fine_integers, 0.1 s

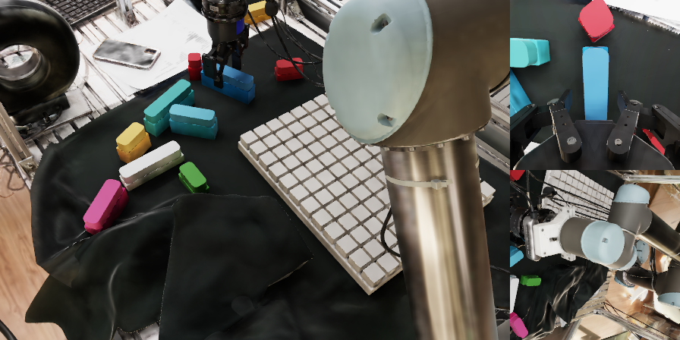R 747 -68 48, 0 0 -100, 32 -95 0, 66. Camera 133 387 716, 45 -40 -80, -65 -76 2
74670,-6849,4799,-31009,-5036,11,6629

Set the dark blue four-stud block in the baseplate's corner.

74691,-6927,4207,-31005,-5029,33,6641
